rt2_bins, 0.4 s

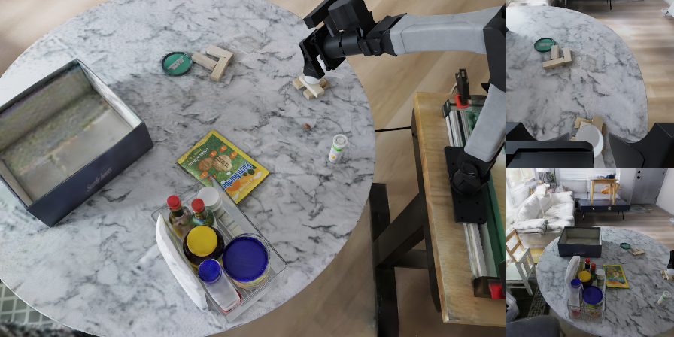R 363 -276 82, 58 -44 -69, -60 -80 0, 67. Camera 468 454 905, 4 -46 -89, -100 -7 -1

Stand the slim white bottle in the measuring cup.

0 114 168 147 141 150 141 27
